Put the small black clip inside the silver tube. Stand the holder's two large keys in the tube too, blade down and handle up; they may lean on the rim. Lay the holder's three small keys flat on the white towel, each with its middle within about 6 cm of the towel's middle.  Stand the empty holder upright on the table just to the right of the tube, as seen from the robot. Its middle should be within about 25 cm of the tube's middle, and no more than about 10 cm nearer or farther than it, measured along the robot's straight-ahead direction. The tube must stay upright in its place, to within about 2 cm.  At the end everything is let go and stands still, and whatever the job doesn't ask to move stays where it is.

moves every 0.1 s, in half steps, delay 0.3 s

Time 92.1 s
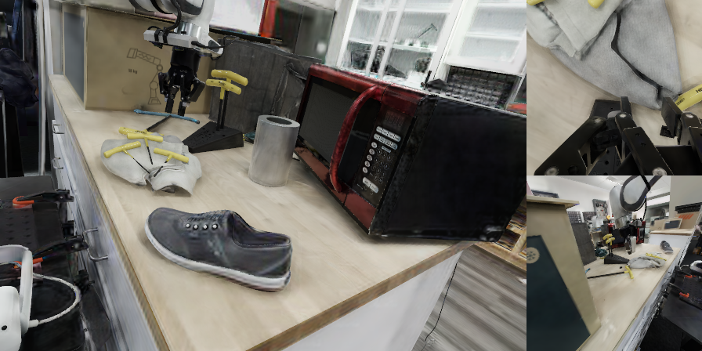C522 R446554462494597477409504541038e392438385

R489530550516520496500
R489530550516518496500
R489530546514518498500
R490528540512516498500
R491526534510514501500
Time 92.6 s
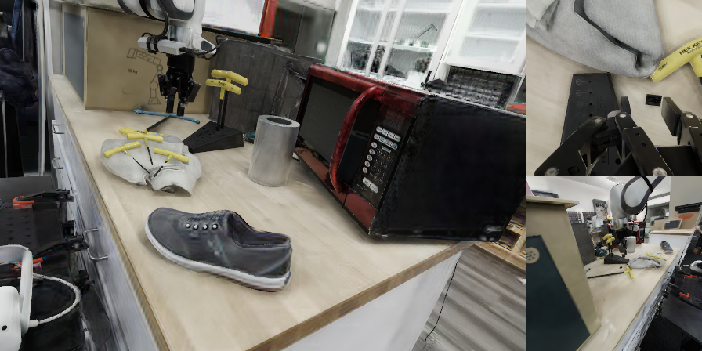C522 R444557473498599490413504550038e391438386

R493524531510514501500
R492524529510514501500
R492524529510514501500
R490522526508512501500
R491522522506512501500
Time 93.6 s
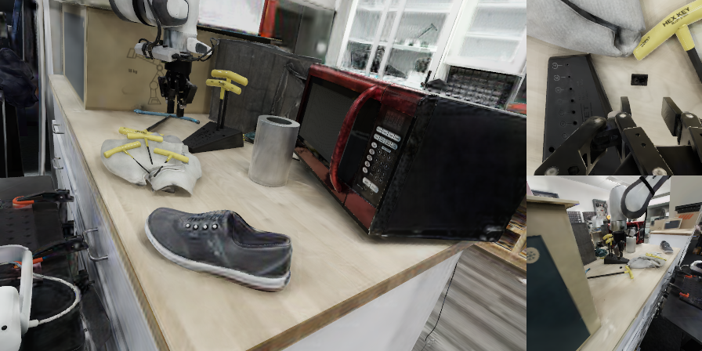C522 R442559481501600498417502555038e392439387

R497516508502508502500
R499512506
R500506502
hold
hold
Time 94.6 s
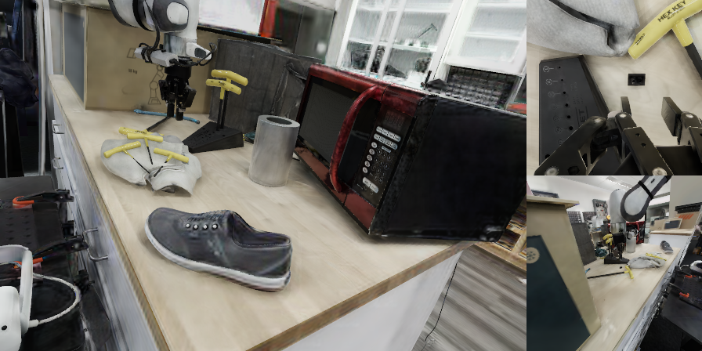C522 R441562482500600500419501559038e393439389

R500496500
R500496500
R500496500
R497522492
R494542487
R494546485
R492556485
R494558487
R495552491
R497548492
R499542496
R501538496
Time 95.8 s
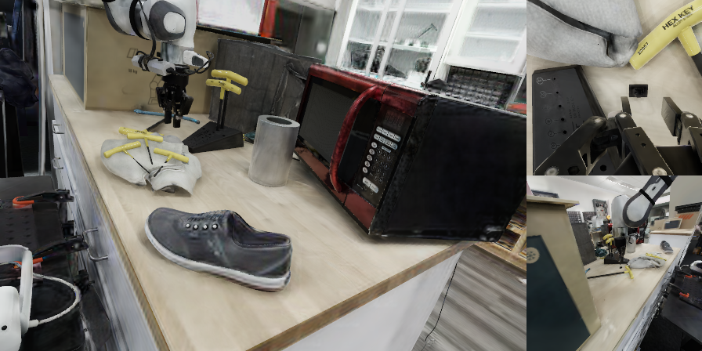C522 R440568480500600500419500559038e394440390

R502530498
R502528498
R502530498
R503532495
R503532495
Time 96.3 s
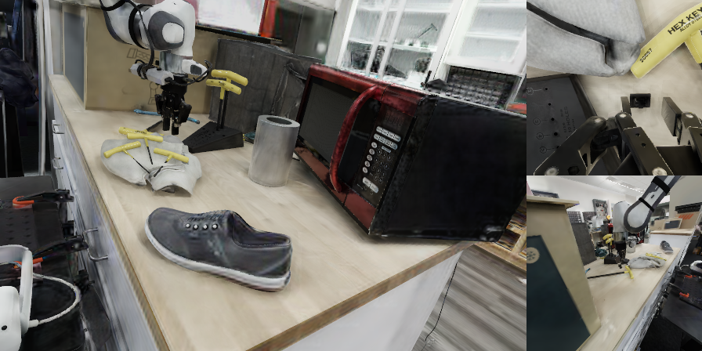C522 R440573480499600500419499559038e395441392

R503528495
R501522496
R502516498
R502514498
R502514498
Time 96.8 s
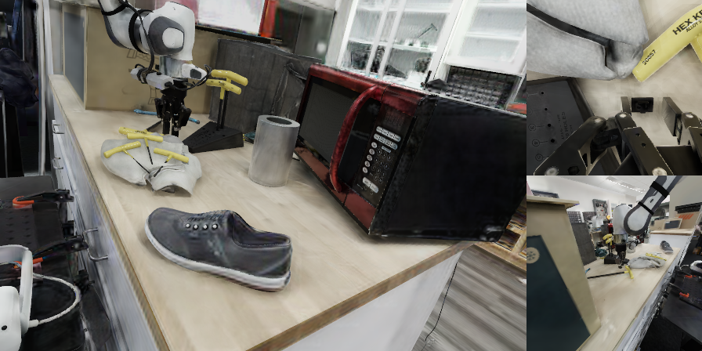C522 R440576480499600500419499559038e396442393

R501514496
R502512498
R500510498
R500504500
hold
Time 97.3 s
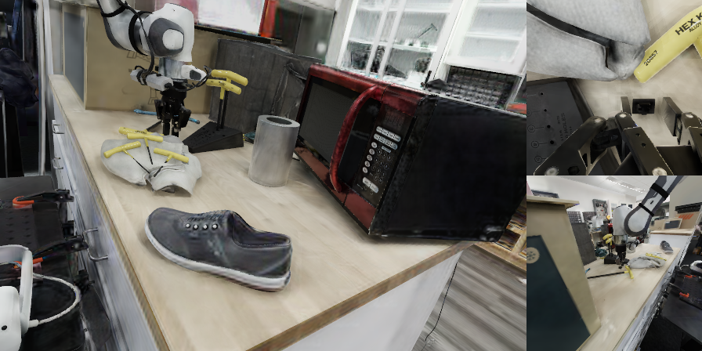C522 R440577480500600500419500559038e397443393

hold
R500500500500500500462
R500500500500500500462
R500500498500500500464
R501502496498500502474
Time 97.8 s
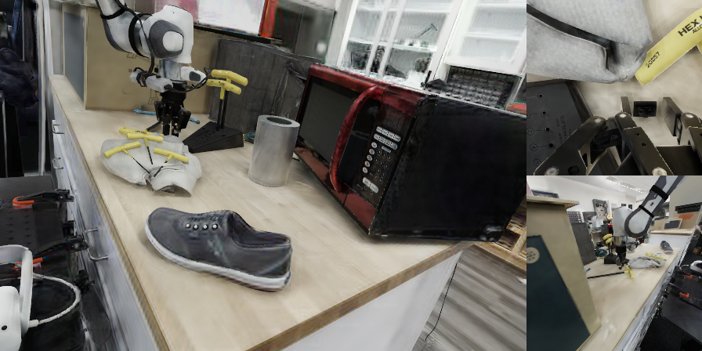C522 R440578480500600500419501559036e397443394

R503502495498500502479
R503502495498500502479
R503502495498500502479
R503502495
R503502495
R501502496
R499502496
R498502498
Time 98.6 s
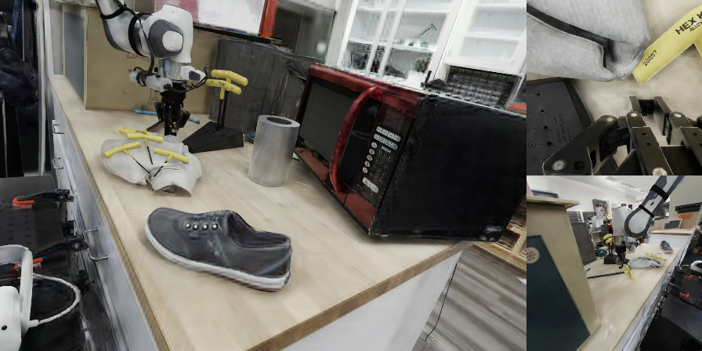C522 R440578480501600500419501559021e397443394

R498502498
hold
R496502501
R496502501
R496502501
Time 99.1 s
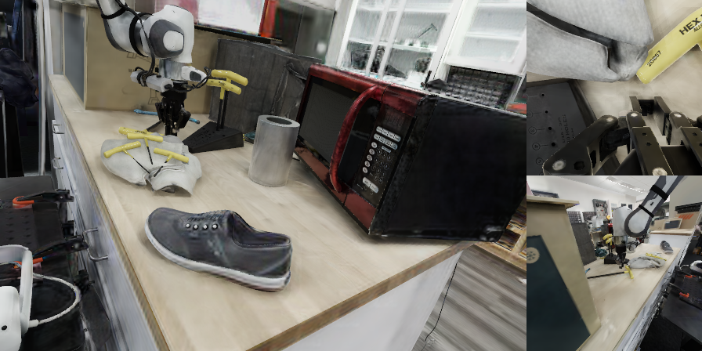C522 R440578479500600499419501559021e397443393

R496502501
R496502501
R496502501
R496502501
R496502501
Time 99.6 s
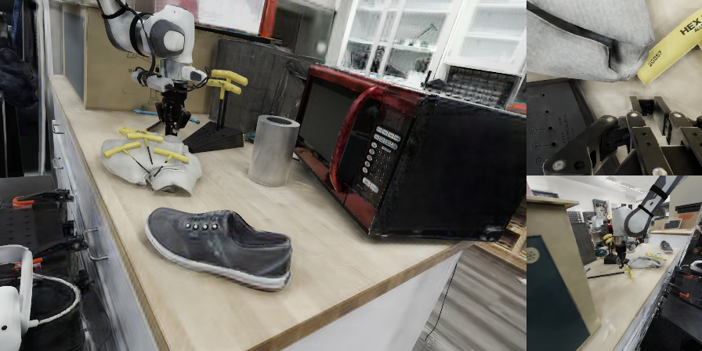C522 R440578479500600499419501559021e397443393

R496502501
R496502501
R502468498
R509434493
R541404476502508498490
R575374463503514495490
R605364446505520493490
R584390455503516493490
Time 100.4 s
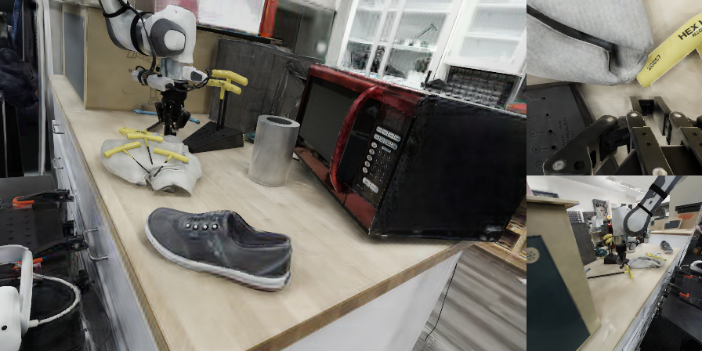C522 R440576478497600497419499559021e397442392

R588398451503516493490
R591404448503518493490
R605398442503520493490
R620388434503522493490
R625384431505524493490
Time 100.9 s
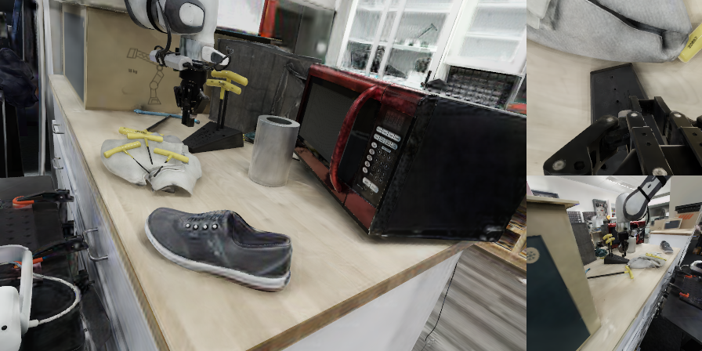C522 R455561470498600498425500567021e395439385

R624382433505524495490
R622384434503524495490
R609396444503520495490
R596408453503518493490
R587422461503516493490
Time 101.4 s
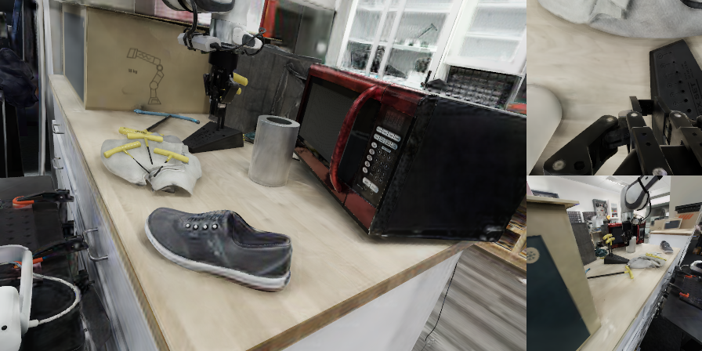C522 R476547456498600498436500577021e396438381

R567440476503512495490
R571450475501512496490
R578456470501514496490
R586456465501514496490
R577458471501512494490
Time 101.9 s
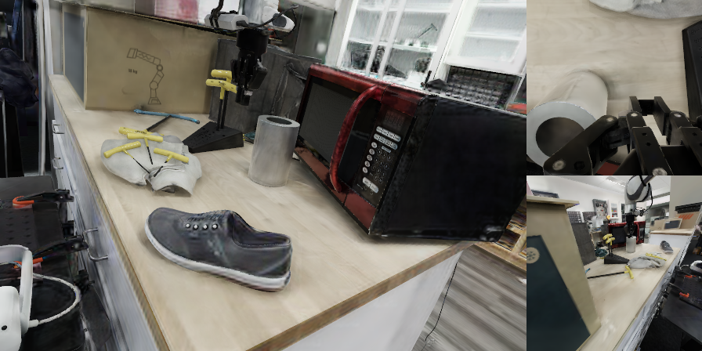C522 R491536446498600498444500583021e399438378

R573462473503512493490
R564466479503510493490
R556468482501510496490
R550470485501508496490
R547470489501506496490
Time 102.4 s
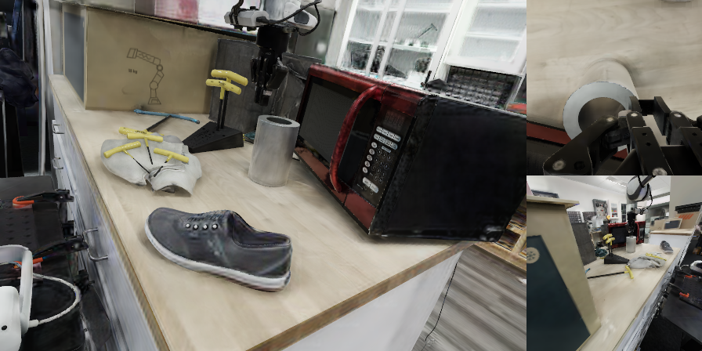C522 R503533440498600499450500587021e404440379

R541470492501506494490
R537470492501506494490
R533470491501506494490
R531468491501506494490
R531468491501506494490
